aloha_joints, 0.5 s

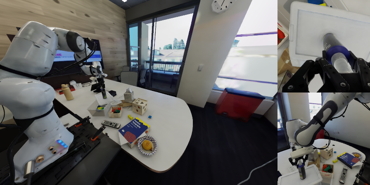R joints 17 37 15 -101 -14 137 52, 571 344 250, 1 0 -100, 23 97 0, 50. Camera -1 -538 660, 78 45 -44, 50 -87 -1
[0.304, 0.649, 0.264, -1.758, -0.250, 2.388, 0.916, 0.56]

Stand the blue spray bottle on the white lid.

[0.298, 0.647, 0.269, -1.761, -0.244, 2.387, 0.916, 0.82]
